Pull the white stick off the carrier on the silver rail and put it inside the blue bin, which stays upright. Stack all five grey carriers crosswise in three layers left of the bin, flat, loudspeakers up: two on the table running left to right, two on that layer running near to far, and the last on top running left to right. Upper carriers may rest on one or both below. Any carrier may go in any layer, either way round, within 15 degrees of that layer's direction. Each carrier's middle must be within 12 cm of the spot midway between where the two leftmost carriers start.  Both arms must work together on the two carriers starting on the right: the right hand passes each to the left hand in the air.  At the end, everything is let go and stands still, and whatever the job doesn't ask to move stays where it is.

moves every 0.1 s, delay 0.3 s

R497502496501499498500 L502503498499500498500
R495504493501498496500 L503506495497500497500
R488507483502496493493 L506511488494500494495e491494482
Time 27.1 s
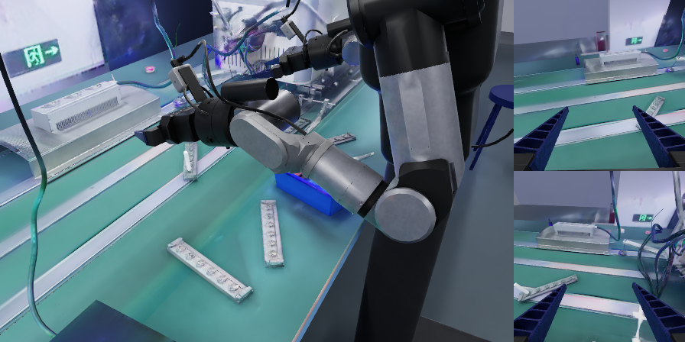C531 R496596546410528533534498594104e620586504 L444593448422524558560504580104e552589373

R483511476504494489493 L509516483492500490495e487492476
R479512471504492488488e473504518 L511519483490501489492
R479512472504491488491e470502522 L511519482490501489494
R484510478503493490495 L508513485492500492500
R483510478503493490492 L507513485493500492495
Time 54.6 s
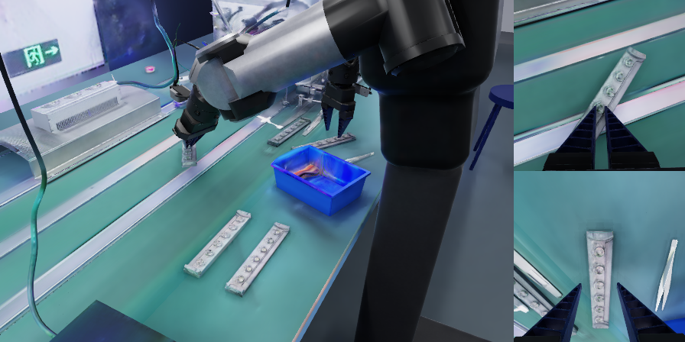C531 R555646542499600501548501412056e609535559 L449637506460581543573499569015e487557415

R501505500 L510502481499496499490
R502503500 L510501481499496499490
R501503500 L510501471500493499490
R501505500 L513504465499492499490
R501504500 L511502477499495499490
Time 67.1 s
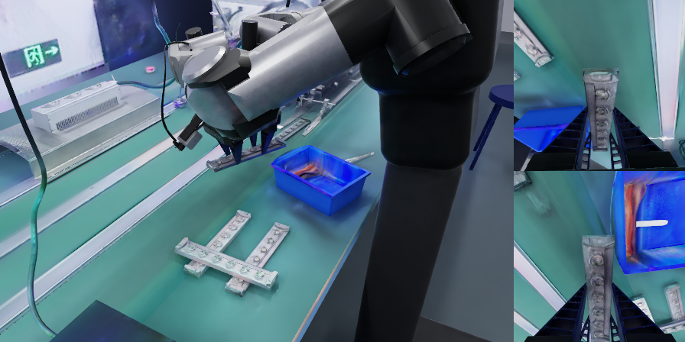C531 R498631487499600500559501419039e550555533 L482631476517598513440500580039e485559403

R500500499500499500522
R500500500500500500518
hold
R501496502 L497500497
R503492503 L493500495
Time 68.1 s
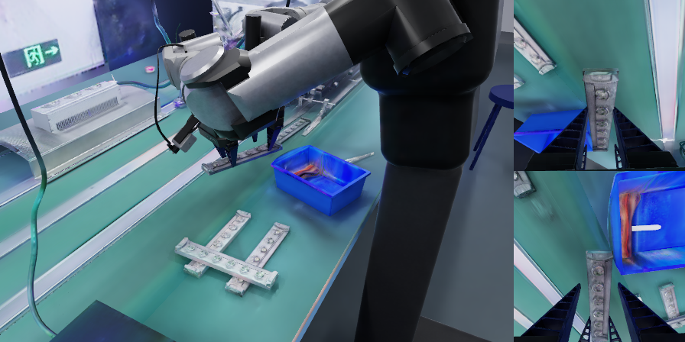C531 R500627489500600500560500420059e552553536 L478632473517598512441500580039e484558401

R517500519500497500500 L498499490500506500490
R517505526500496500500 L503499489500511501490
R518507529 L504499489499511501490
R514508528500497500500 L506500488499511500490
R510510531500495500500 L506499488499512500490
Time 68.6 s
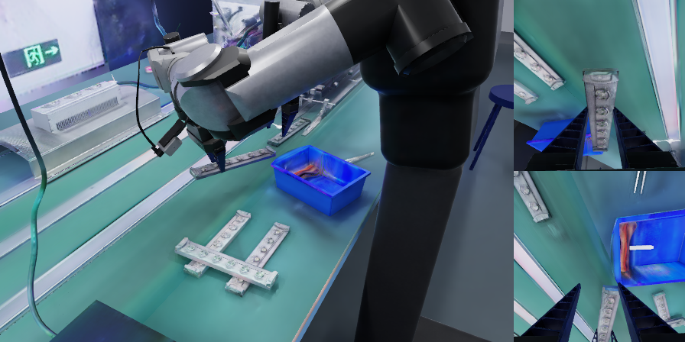C531 R510623499499600500562501421059e561548546 L473631466517598511448499586039e483556397

R509512534500496500500 L506500487499512501490
R506507521 L504500492500507501490
R506507521500499499500 L504500491500508500490
R505510528500496500500 L505500489500512500490
R507512534501497500500e518502505 L505500488499512500490
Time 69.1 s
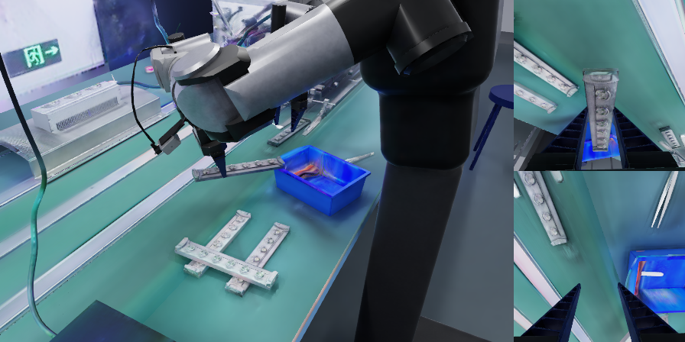C531 R516627514499600500567501426059e573546553 L476631461517598506467500594039e482556394

R508511531500497499500e517503503 L506501486499513500490
R507512533500497500500 L507501484499515500490
R505509526 L506501487499511500490
R506509525500498499500 L507505487499513499490
R506510528500496500500 L508510483499517499490
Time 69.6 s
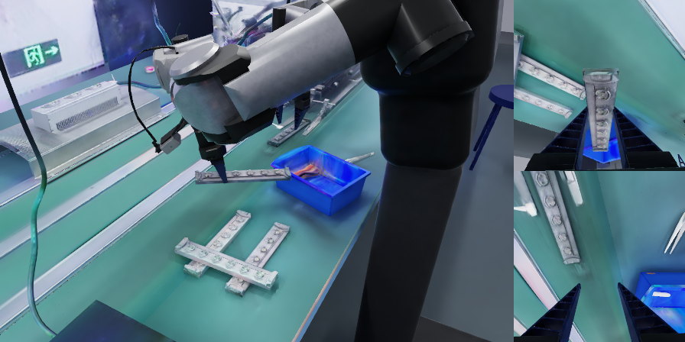C531 R519632528499600500573500431059e580546555 L478631455517598502489500599039e482555391

R507510532501498500500 L509514480499518499490
R507510528500497499500 L508515480500519499490
R506509526500497500500 L508516481499519499490
R506508525501498500500 L508516480499518499490
R506507522 L508517484499515498490
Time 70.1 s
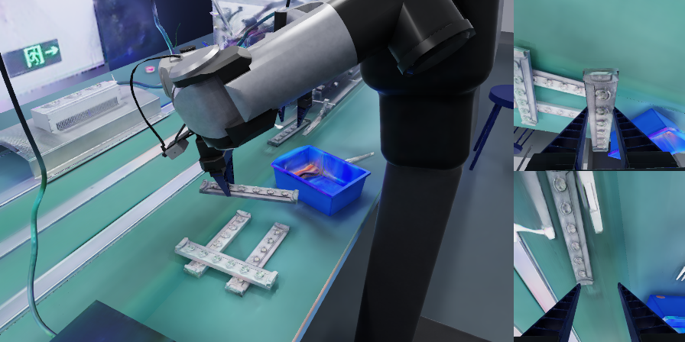C531 R521637541499600500577500436059e584545556 L482636447518598496519500598039e482555388

R505507520500499500500 L507519485499513498490
R505506518500498500500 L504519492500508499490
R504505517 L503518496
R503505515500499500500 L501512499
R503505514500498500500 L501506499
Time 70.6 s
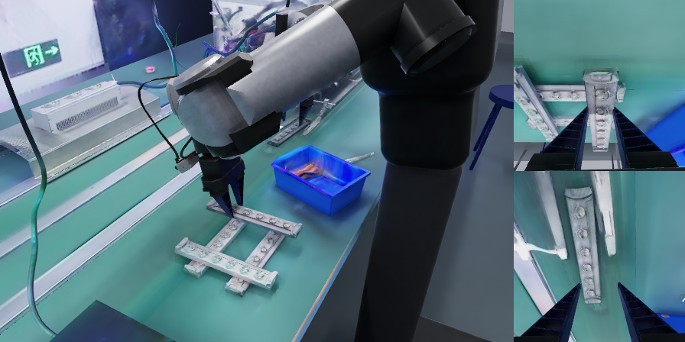C531 R524641552499600500580501440059e586545557 L485645438518598490546500589039e484557386

R503504512 L501502500500500500520
R503504511 L501501500500500500520
R502504509500499499500e500506498 L501501500499500500518
R502504508
R502503508 L501491500
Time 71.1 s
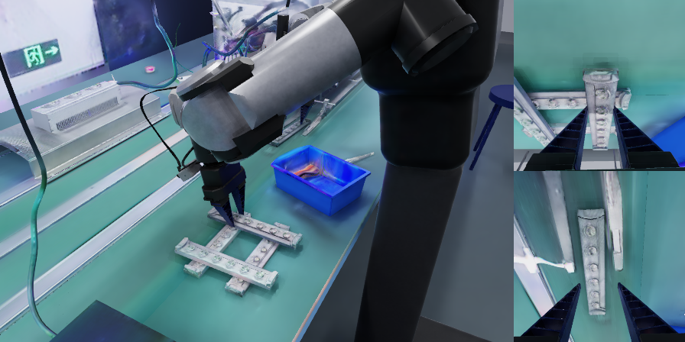C531 R525643559499600500582501442059e586545557 L485649438518598490547500588048e485559386

R503502507500500500500 L500483500
R501502504 L498485502
R501501502 L499489501
L500489500
L499489501
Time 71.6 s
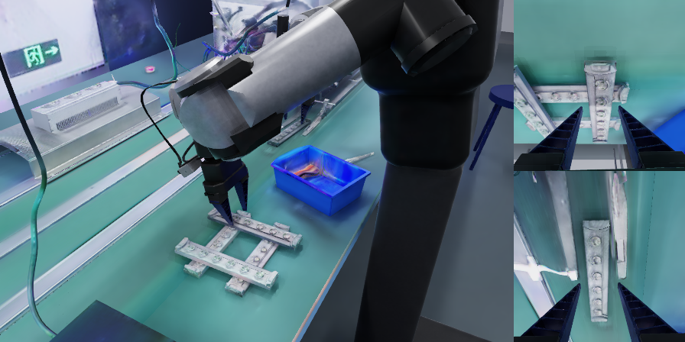C531 R526645563500600500583500444059e586547556 L486645438518598489547501588058e484558386

L498490501
L499491501
L499492501
L499492501
L499493500e496491499
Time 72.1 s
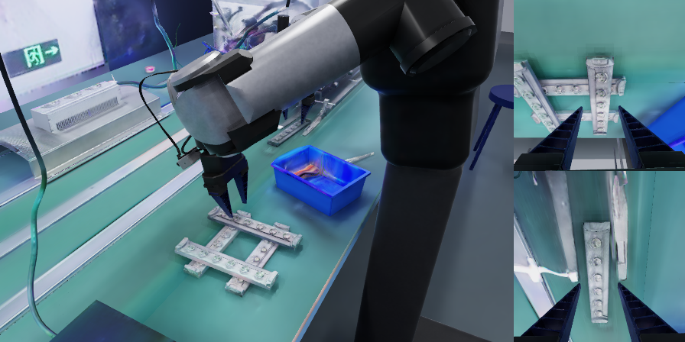C531 R526645563500600500582500443059e586547556 L486640438518598489547501588058e483556385

L499496501e496492500
hold
hold
hold
R503507506500499500492
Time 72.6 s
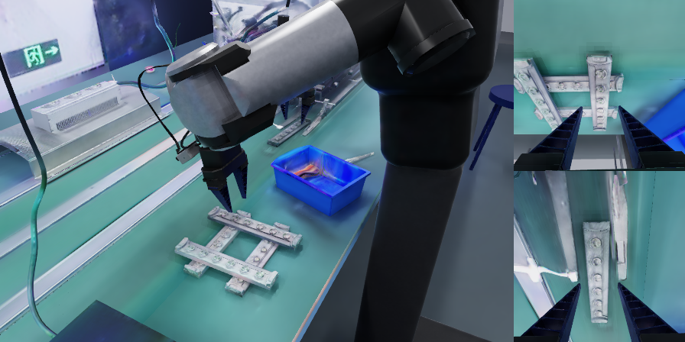C531 R526645563500600500583500444059e586547556 L486637438518598490547501588058e482553385

R505514511500499500492
R505515508501501500495
R502512502
R501509500
R502508501
R502507501
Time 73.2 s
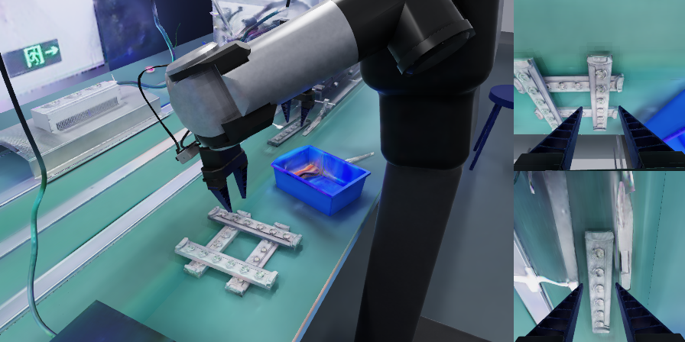C531 R527649566499600500583501444052e586549555 L485637438518598490547501588058e482553385

R502506500
R501504501
R501503501
R501502501500500499460
R501502500500499499460
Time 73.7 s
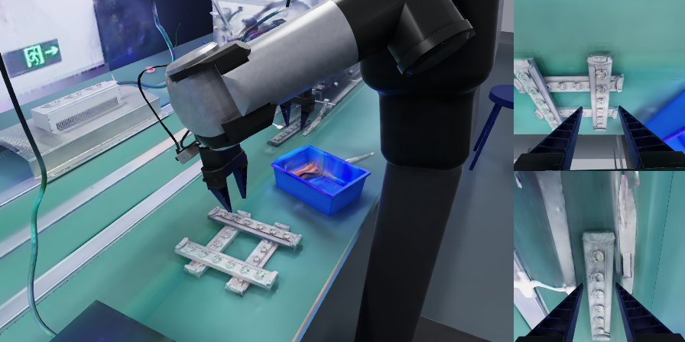C531 R527652565499600500583501444052e585550554 L485637438518598490547501588058e482553385

R501501500500499500463
R500501500500500500463
R500493500500500500463
R501485500
R499480501
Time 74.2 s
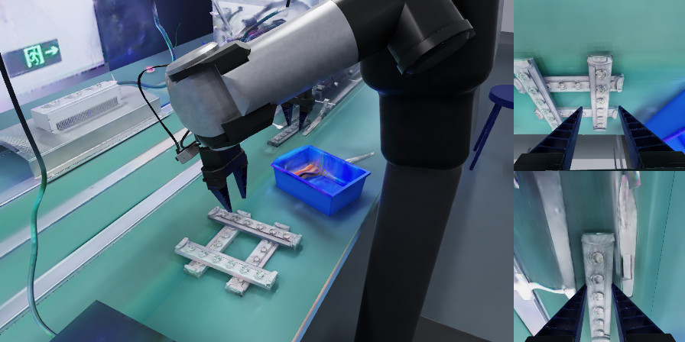C531 R527652566499600500583501444038e585550554 L485637438518598490547501588058e482553385

R497480500
R497487500
R497495500
R498498500
R498498500
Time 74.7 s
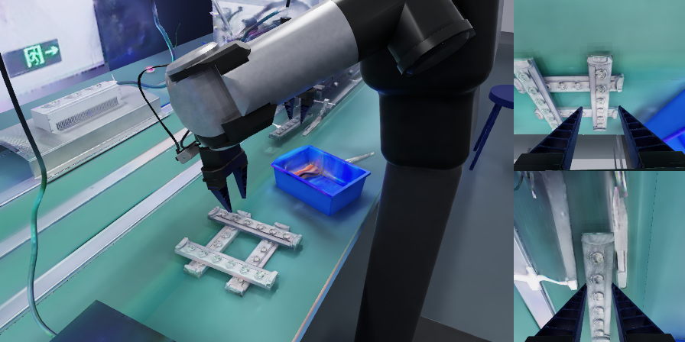C531 R528646566500600500583500444038e587547556 L485637438518598490547501588058e482553385

R498498500
R498498500
R498498500
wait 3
R498499495 L500497501501499500500
R496498490 L500493502501497500500
R491496479 L499486504500494501500
R488495470 L498481506500491501500
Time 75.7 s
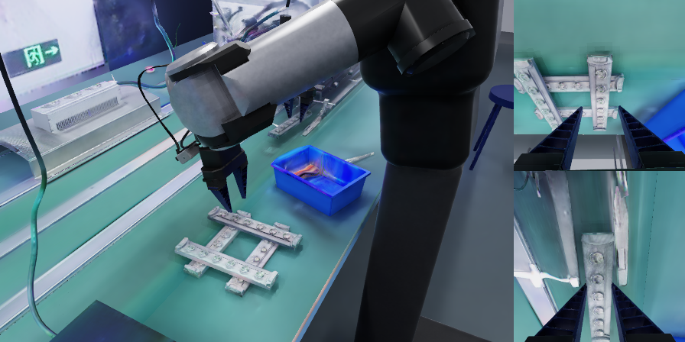C531 R527645565499600500583501444038e587547556 L486637438518598490547501588058e482553385

R490497474 L498485506501494501500
R491497476500500500490 L498486505500494501500
R490496472 L499483506500491501500
R486494464 L497480508501489502500e494485498
R492497478 L498487505501494501500e495487499
